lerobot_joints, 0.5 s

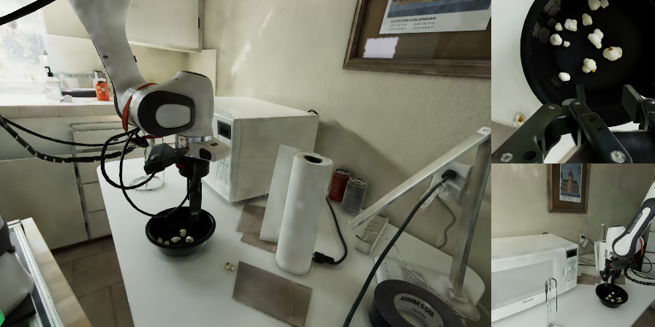R joints -25 1 14 -156 -5 158 27, 391 -71 91, -1 -1 -100, 56 83 -1, 43. Camera 55 -513 453, 72 60 -36, 66 -75 8
{"j1.pos": -25.4, "j2.pos": 1.4, "j3.pos": 14.5, "j4.pos": -156.3, "j5.pos": -4.8, "j6.pos": 158.0, "j7.pos": 26.8, "grip.pos": 48}

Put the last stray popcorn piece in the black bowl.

{"j1.pos": -27.3, "j2.pos": 0.1, "j3.pos": 16.2, "j4.pos": -157.7, "j5.pos": -2.8, "j6.pos": 158.5, "j7.pos": 24.4, "grip.pos": 48}
